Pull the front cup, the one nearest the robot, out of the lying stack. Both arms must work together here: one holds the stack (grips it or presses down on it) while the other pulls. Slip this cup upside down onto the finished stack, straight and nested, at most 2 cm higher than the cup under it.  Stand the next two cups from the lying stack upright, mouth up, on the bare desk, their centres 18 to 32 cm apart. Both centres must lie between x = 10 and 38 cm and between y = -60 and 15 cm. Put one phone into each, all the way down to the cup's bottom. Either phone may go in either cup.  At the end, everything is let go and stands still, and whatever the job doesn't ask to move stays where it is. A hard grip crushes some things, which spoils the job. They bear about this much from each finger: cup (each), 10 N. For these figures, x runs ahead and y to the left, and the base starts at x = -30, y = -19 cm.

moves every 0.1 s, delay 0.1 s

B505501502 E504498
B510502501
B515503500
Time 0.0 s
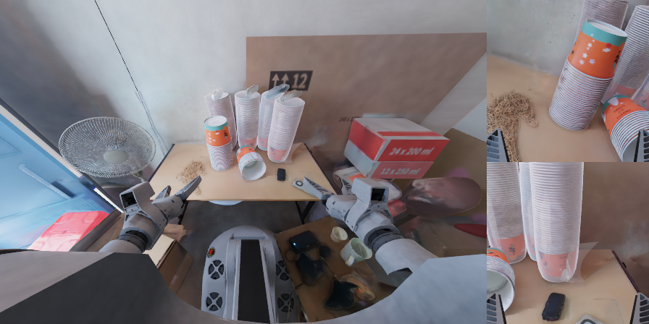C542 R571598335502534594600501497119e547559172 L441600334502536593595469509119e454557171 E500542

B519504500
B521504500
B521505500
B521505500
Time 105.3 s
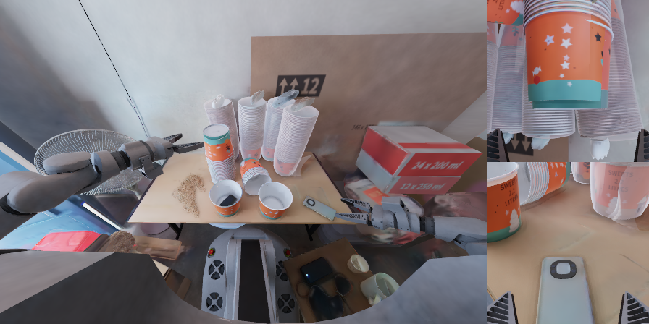C543 R615659337436552556566501575098e627560246 L444581375548526584414498550119e381550221 E500542

R504501495501502501500
R505501496
R503501497501502500500
R503500499
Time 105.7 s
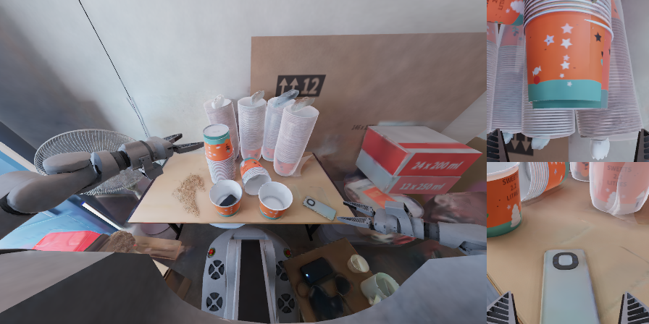C543 R617660335437552558568501573098e627562244 L444581375548526584414498550119e381550221 E500542

R503501497
R504501496
R502500499
R501498502
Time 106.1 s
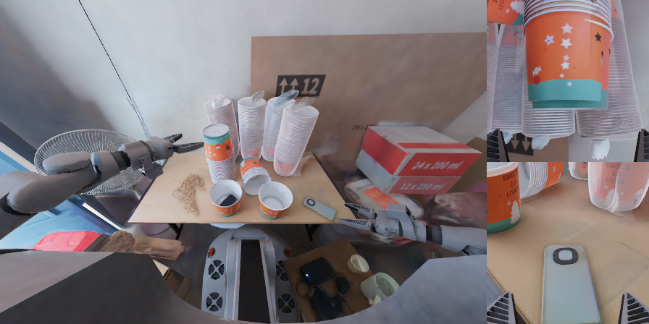C543 R618661333438552558568500573098e626562243 L444581375548526584414498550119e381550221 E500542

R500497504
R500496505
R501496505
R501497504
R501497503
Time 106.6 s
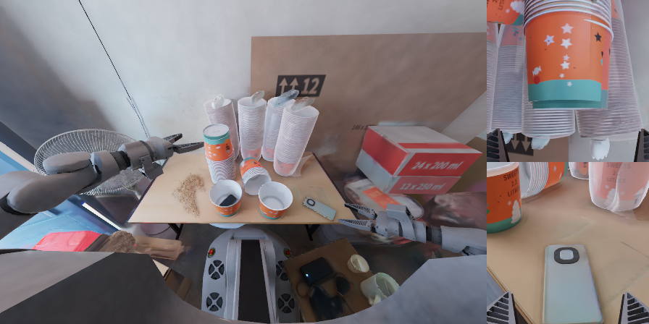C543 R618661333438552558569500573098e626562243 L444581375548526584414498550119e381550221 E500542

R500499502
hold
hold
hold
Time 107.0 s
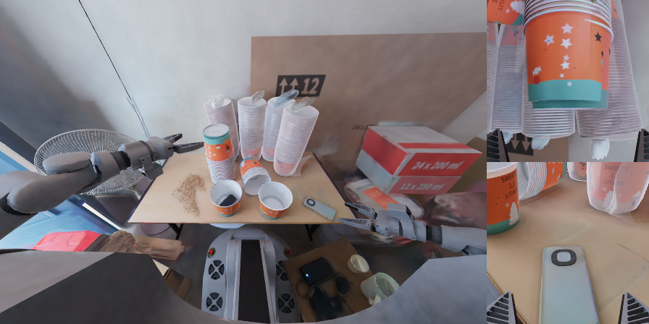C543 R618661333438552559569500573098e626563244 L444581375548526584414498550119e381550221 E500542

hold
R494504505
R488508510
R480514514500501501500
R477517517
R475519517
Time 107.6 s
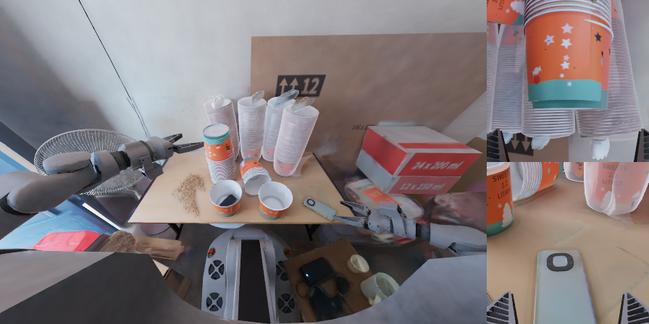C543 R614664338439551560570499571098e625564245 L444581375548526584414498550119e381550221 E500542

R477516516
R484512511
R487510509
R488510508
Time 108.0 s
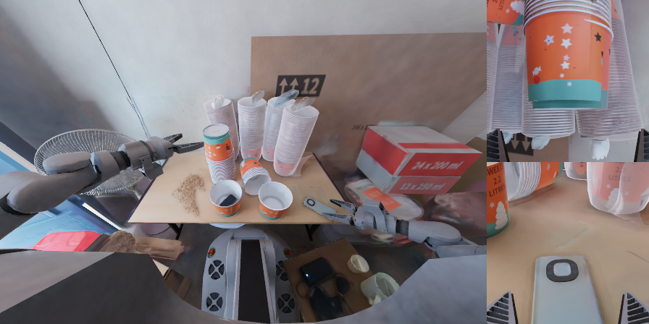C543 R607669344438550561570500571098e623568248 L444581375548526584414498550119e381550221 E500542

R489509507
R493507504
R494507503
R494507503
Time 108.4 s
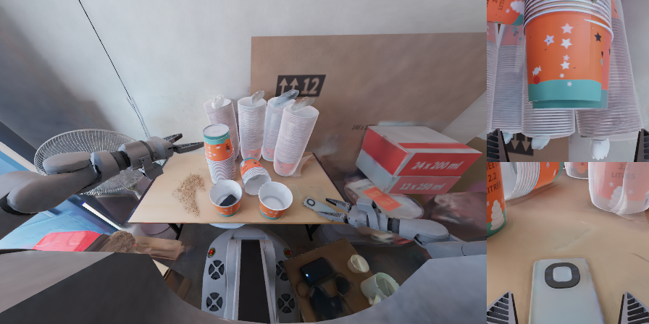C543 R603671347438550561570500571098e621570250 L444581375548526584414498550119e381550221 E500542

R494506503
R495505502
R497504500
R497505500
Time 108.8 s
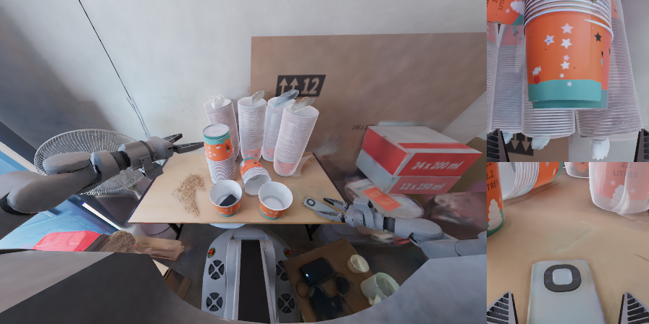C543 R602672349438550561570500571098e620571251 L444581375548526584414498550119e381550221 E500542

R496505501
R496505501
R498504500499499499460
R498503499499499499460
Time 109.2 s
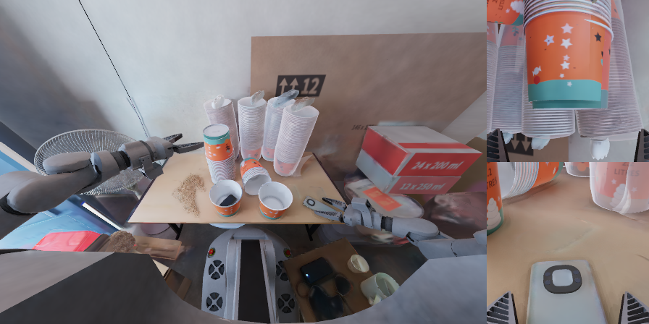C543 R601673349438550561570500571089e620572252 L444581375548526584414498550119e381550221 E500542

R499502499499500499475
R500502498499500499493
R500502498499499500493e499502499
R500503498499499500493e498503499
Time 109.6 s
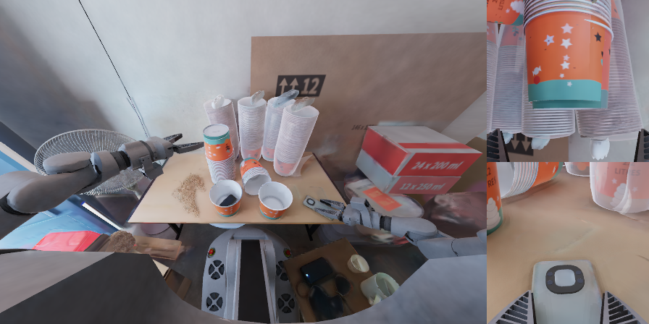C543 R600673350438551560570500572060e620571252 L444581375548526584414498550119e381550221 E500542

R500505497
R500503496
R500503496
R500503496
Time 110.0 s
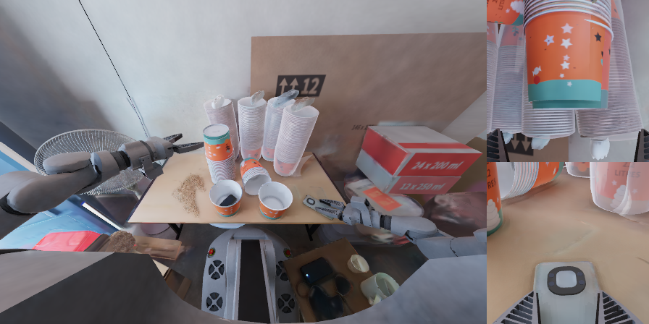C543 R600673350438550560570500572054e620572252 L444581375548526584414498550119e381550221 E500542

R500503496
R500503496
R500503496
R500503496
R500502497
R500502497
R500502497
R500502497
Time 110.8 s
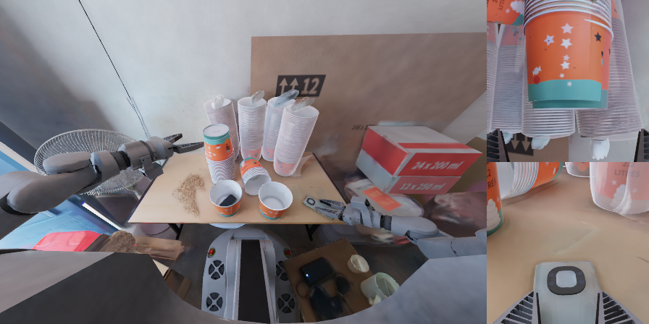C543 R600673350438550560570500572054e620571252 L444581375548526584414498550119e381550221 E500542

R500502497
R500502498
R499502498
R499502498
R500502498
R500502498
R500499499
R500497500
R500497501500500500538
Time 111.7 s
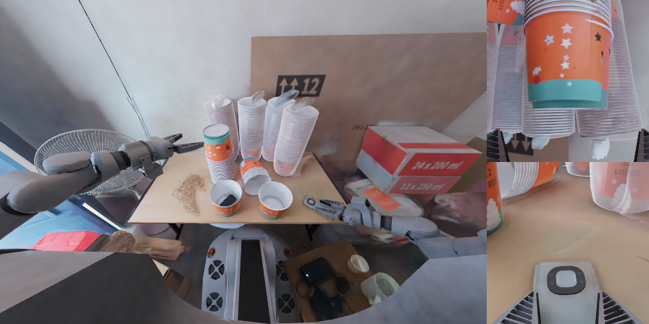C543 R600673350438551560570500572054e620571252 L444581375548526584414498550119e381550221 E500542

R500498502501500500538
R500498503501500500521
R499497503
R499497503
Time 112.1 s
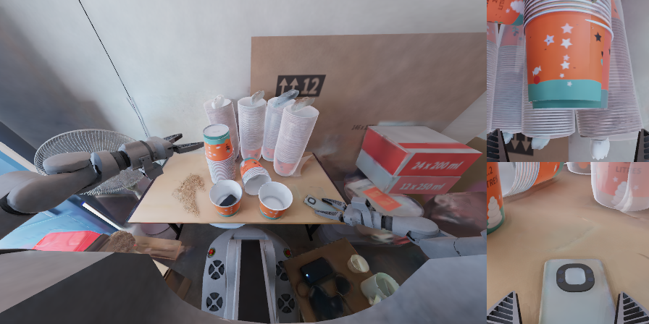C543 R601673349438551560570500572090e621570252 L444581375548526584414498550119e381550221 E500542

R499497503
R500497503
R500498503501501500500
R500499503500503500500
R500502502
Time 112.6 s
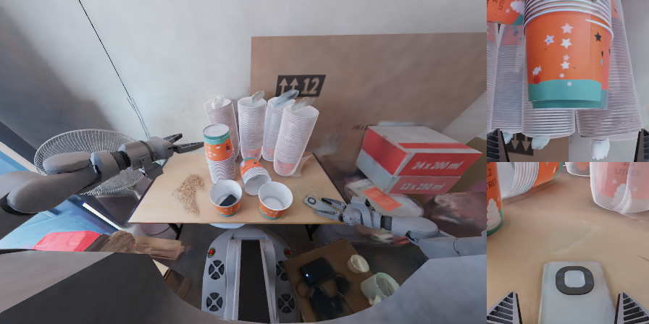C543 R600673350439551561570500571090e621570252 L444581375548526584414498550119e381550221 E500542

R500504502
R501504502
R500504501
R501504500
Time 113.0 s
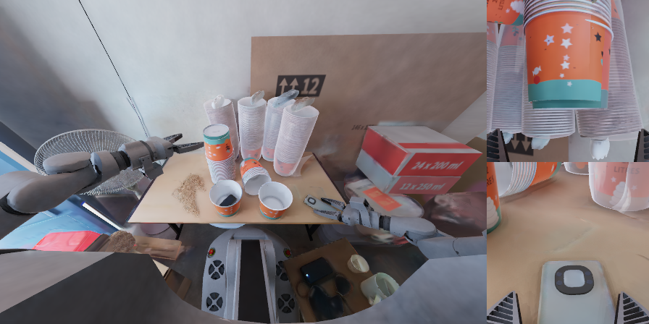C543 R600674350439551561571500571090e621570252 L444581375548526584414498550119e381550221 E500542

R501503500
hold
R501501501500501500464
R500501500500501500464
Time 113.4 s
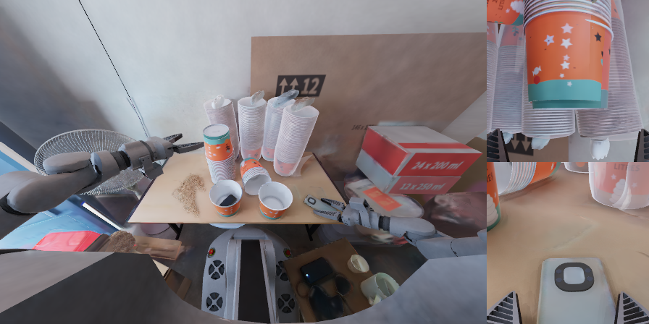C543 R600675350440552561571500570082e620571252 L444581375548526584414498550119e381550221 E500542

R500501500500500500481
R501502499500500500487e498503500
R501502499500500500488
R500502499500500500488
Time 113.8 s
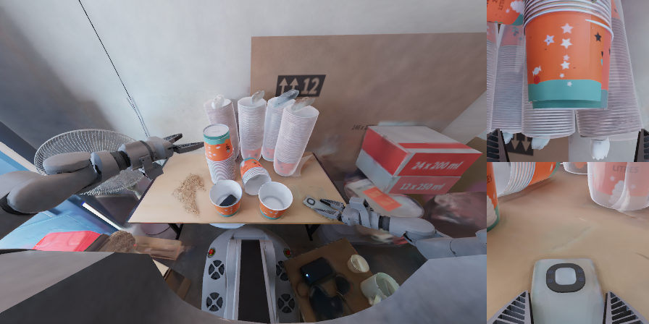C543 R600674351440551561571500570068e620571252 L444581375548526584414498550119e381550221 E500542

hold
R500502499
R500502499
R500502499
R500502499
R500502499
R500502499
R500502499
R500502499
R500502499
R500502499
R500496499
R500491499
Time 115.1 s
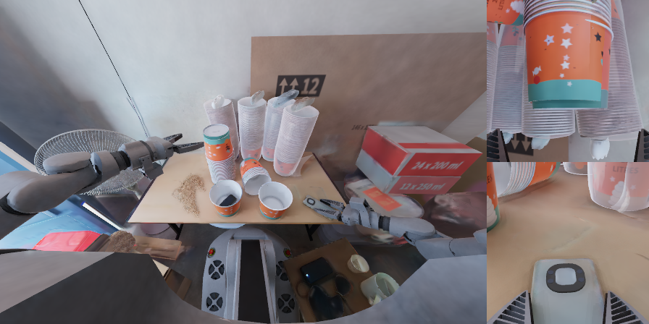C543 R600674350439551561571500570067e620571252 L444581375548526584414498550119e381550221 E500542

R501486500
R502485501500500500493
R502490502
R502496501
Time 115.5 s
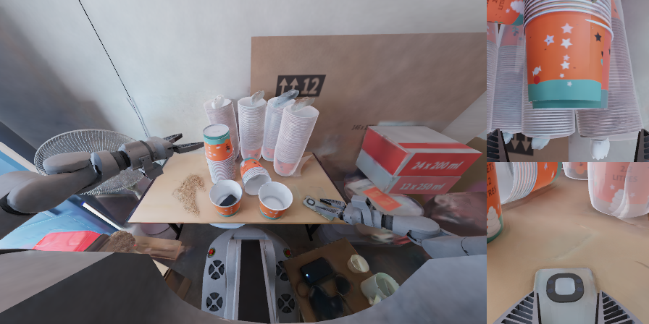C543 R600670350439551561571501570053e624566251 L444581375548526584414498550119e381550221 E500542

hold
hold
hold
hold
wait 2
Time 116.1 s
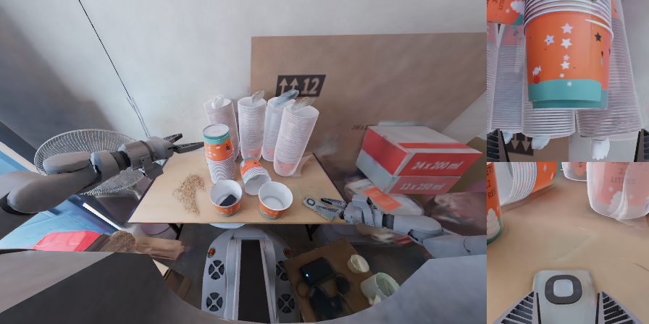C543 R600669350439551561571500570053e624565251 L444581375548526584414498550119e381550221 E500542

R500500500500500500530
R500500500500500500530
R500500500500500500517
hold
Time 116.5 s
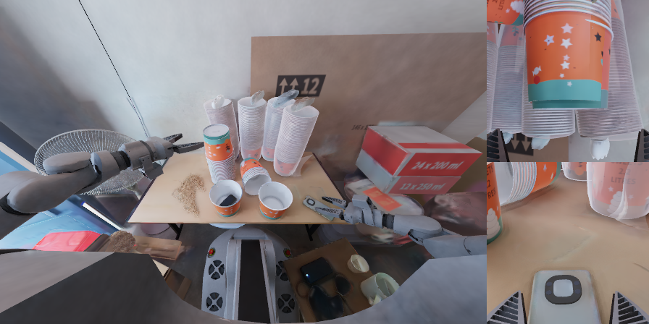C543 R600669350439551561571500570082e624565251 L444581375548526584414498550119e381550221 E500542

hold
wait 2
R499503500
R498507500
R497510500
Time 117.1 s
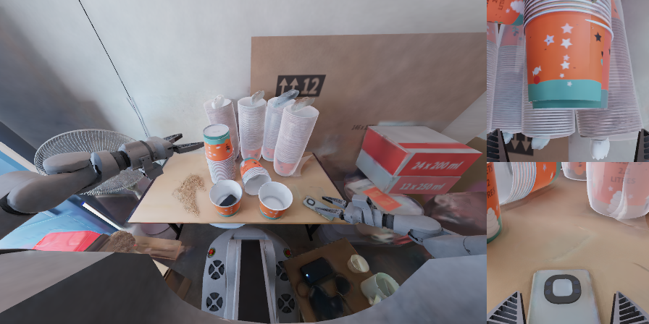C543 R600670350440551561571500570083e624565251 L444581375548526584414498550119e381550221 E500542

R497509500
R498505501
R498504501
R499504501
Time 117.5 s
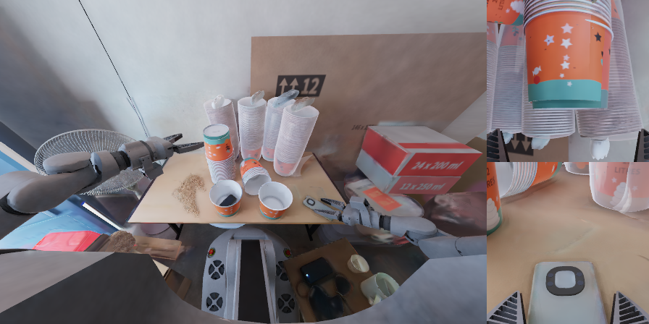C543 R600673350439552561571500571083e622569252 L444581375548526584414498550119e381550221 E500542

R499502501
R499503501
R500504501
R499503501
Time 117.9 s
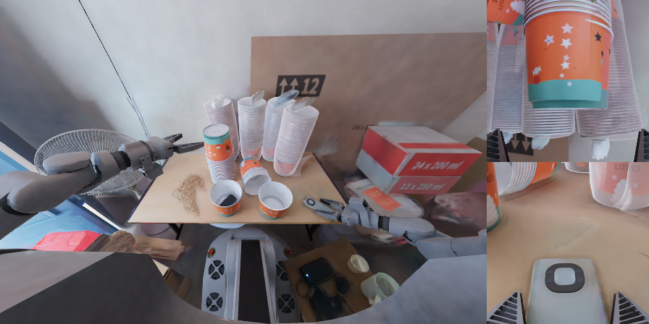C543 R600675350439552561571500571083e620571252 L444581375548526584414498550119e381550221 E500542

R499503500
R499503500
R499503500
R499503500
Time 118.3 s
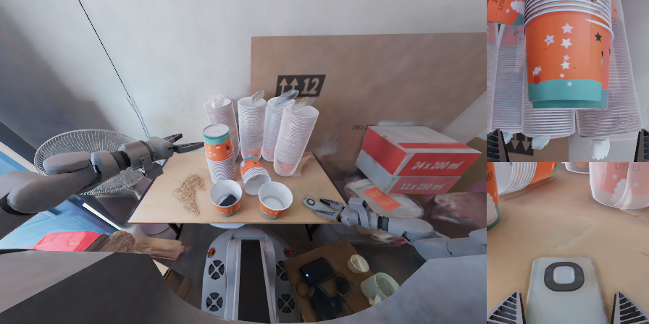C543 R600675350439551561571500571084e619573252 L444581375548526584414498550119e381550221 E500542

R500503499
R500503499
R500503499
R500503499
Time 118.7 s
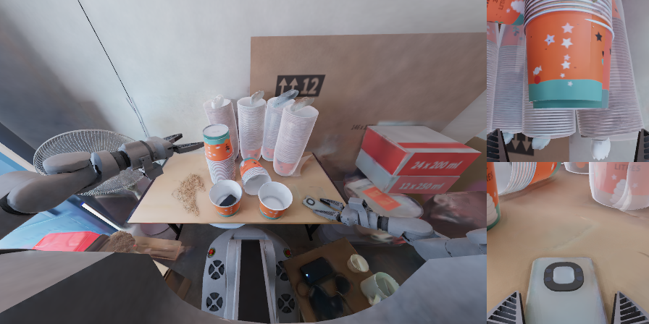C543 R600675351439551561571500571084e618573252 L444581375548526584414498550119e381550220 E500542

R500503499
R500503499
R500503499
R500503499
R500503499
R500503499
R500503499
R500503499
R499504499e497503500
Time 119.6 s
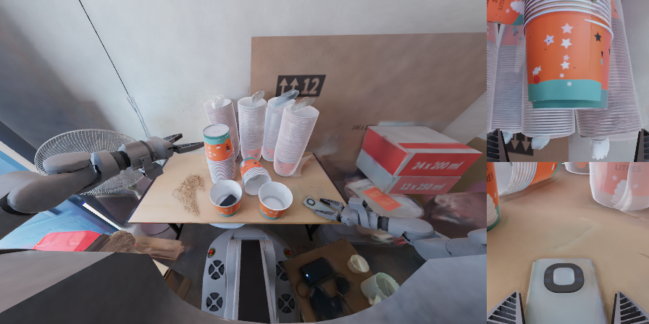C542 R600675351439551561571500571085e619573252 L444581375548526584414498550119e381550221 E500542

R499503499
R499503499
R499503498
R499503498
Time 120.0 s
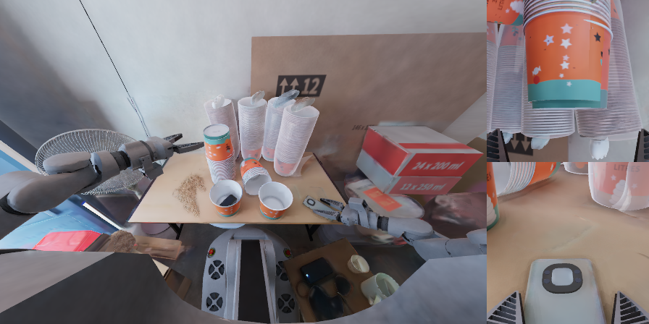C542 R600675351439551561571500570085e618573252 L444581375548526584414498550119e381550221 E500542

R499502498
R498502497
R498502497499499500493
R498501497499499500493
R499501498499500500493
hold
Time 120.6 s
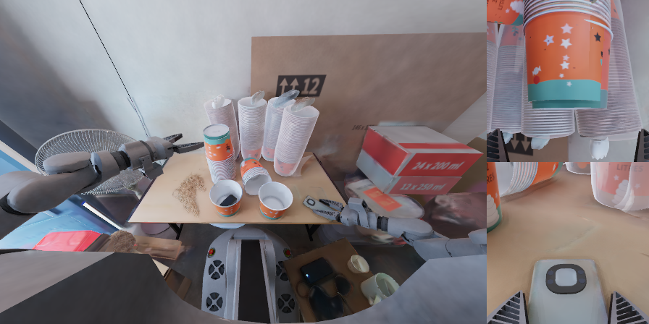C542 R599675350439551561571500571077e619573252 L444581375548526584414498550119e381550221 E500542

hold
R500501498
hold
R500501498
R500501498
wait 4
R500501498500499500494
R500501498500499500494
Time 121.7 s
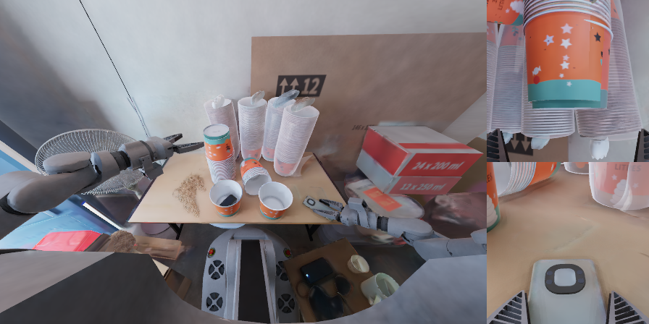C542 R599675350439551561571500571073e619573252 L444581375548526584414498550119e381550221 E500542

hold
hold
hold
R500501500500501500504
hold
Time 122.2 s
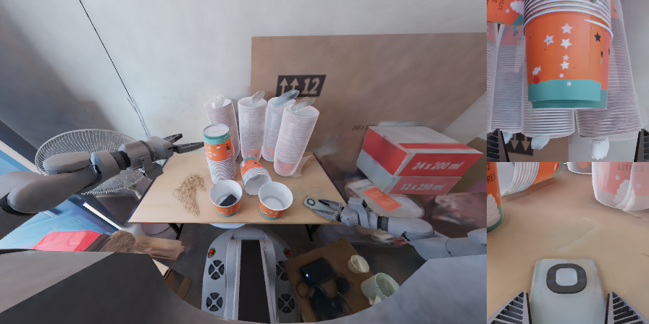C542 R599675350439551560570500571072e619573252 L444581375548526584414498550119e381550221 E500542

R500501499
R501502498
R501501498
R500501498
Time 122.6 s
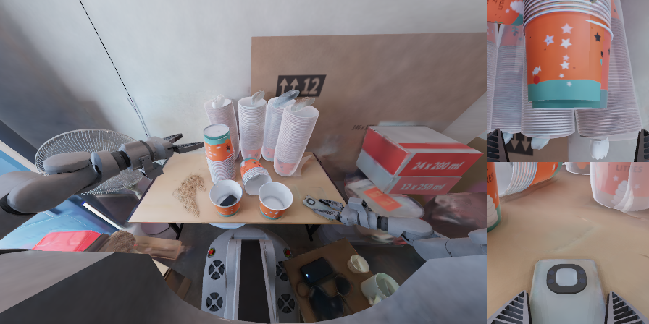C542 R599675351439551561571500571071e619573252 L444581375548526584414498550119e381550221 E500542

R500501499
hold
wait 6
R500501499499500500490
hold
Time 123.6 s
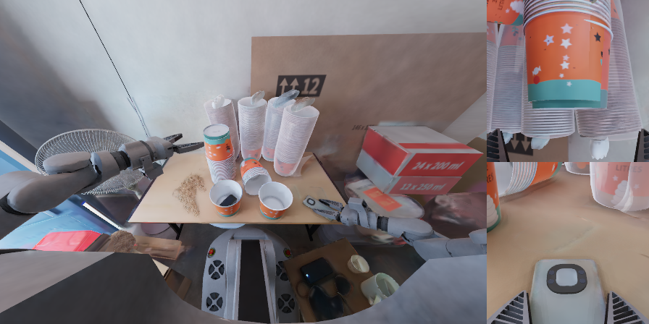C542 R599675351439551561571500571071e619573252 L444581375548526584414498550119e381550221 E500542

R500497499
R500494500
R500490501
R500487504501500500504
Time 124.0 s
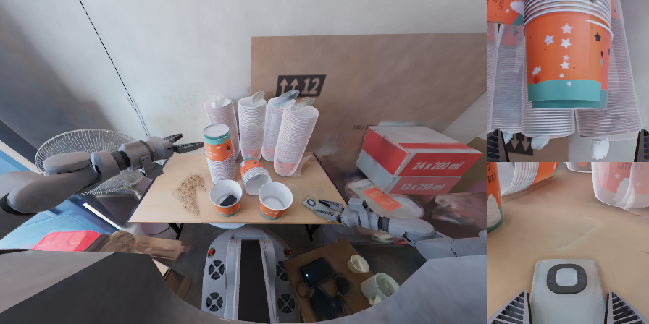C542 R599675349439552560571501571070e621570251 L444581375548526584414498550119e381550221 E500542

R501485506
R502484508
R502488507
R501492507
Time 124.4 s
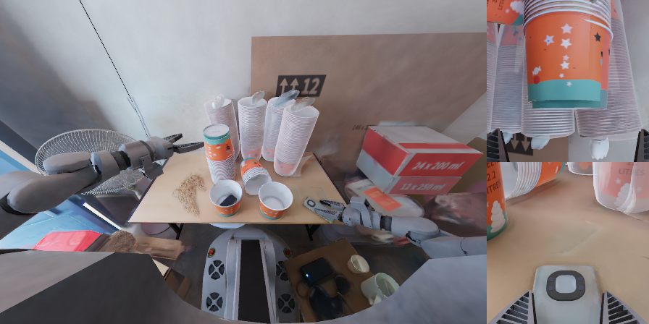C542 R599672349439552560571501571062e624566251 L444581375548526584414498550119e381550221 E500542

R500495506
R500500500500500500500
hold
R500498502
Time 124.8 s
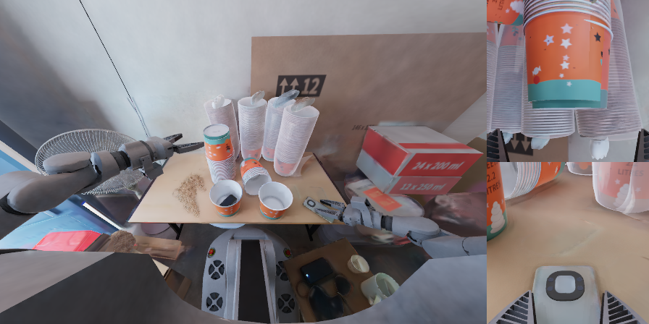C542 R599672348439552560571501571062e624565251 L444581375548526584414498550119e381550221 E500542

R500497503
R500497504
R500493504501500500517
R500488504500500500517
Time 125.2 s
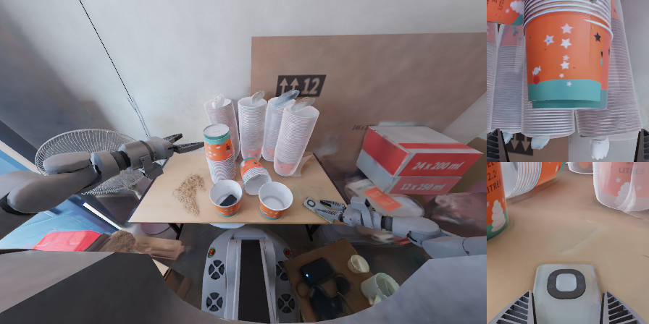C542 R599672348439553559570502571066e625564250 L444581375548526584414498550119e381550221 E500542

R501486505499500497527
R501486507498500495519
R502487509496501494510
R502490510495501493500
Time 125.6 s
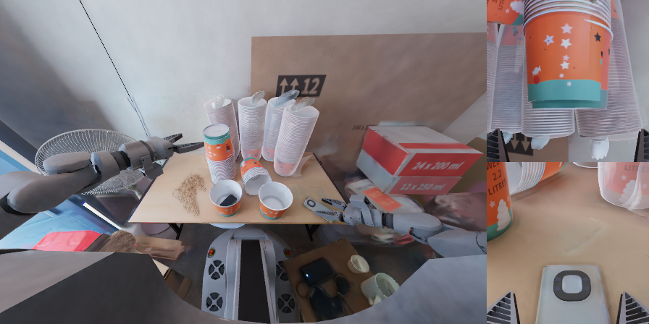C542 R598670347441558556570502571095e628557249 L444581375548526584414498550119e381550221 E500542

R502490510495500493500
R501491510495500493500
R501491511495500492500
R500490511495500492500
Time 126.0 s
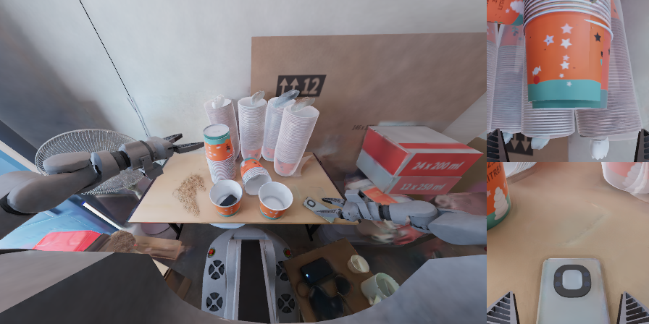C542 R598670346448570549570502572095e631548248 L444581375548526584414498550119e381550221 E500542

R500489512495500492500
R499480526497500492500e501477515
R498476532498499491500e501480514
R498476532498499491500
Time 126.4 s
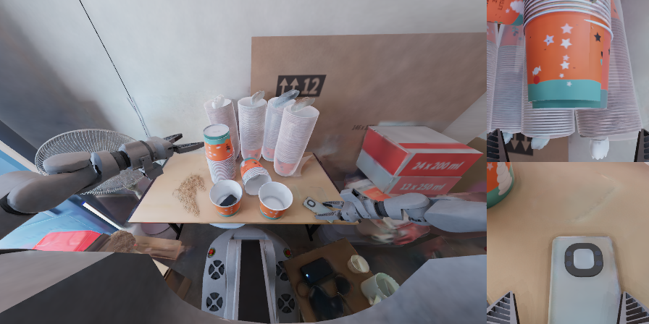C542 R599673342455580540570503572095e632541251 L444581375548526584414498550119e381550221 E500542

R497479529498499492500
R497488516495500493500
R497492510495500494500
R496492511497499495500
